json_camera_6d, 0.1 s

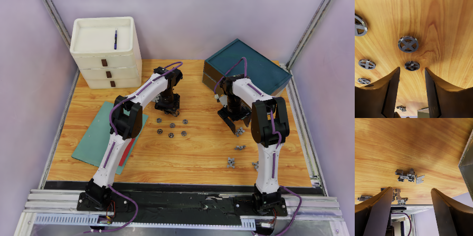R 280 43 1034, 20 62 76, 87 -47 15, 62. L -10 -33 1107, 2 51 86, 21 -84 49, 38. Camera 957, -1 -51 -86
{"right": {"position": [0.280, 0.043, 1.034], "rotation": [-0.451, -0.628, 0.634, 0.870, -0.469, 0.154], "gripper": 0.062}, "left": {"position": [-0.010, -0.033, 1.107], "rotation": [-0.977, -0.172, 0.122, 0.210, -0.844, 0.494], "gripper": 0.038}}

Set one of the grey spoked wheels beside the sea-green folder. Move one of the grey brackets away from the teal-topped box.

{"right": {"position": [0.278, 0.052, 1.053], "rotation": [-0.450, -0.623, 0.640, 0.871, -0.465, 0.160], "gripper": 0.062}, "left": {"position": [-0.011, -0.031, 1.111], "rotation": [-0.976, -0.178, 0.124, 0.216, -0.844, 0.491], "gripper": 0.038}}
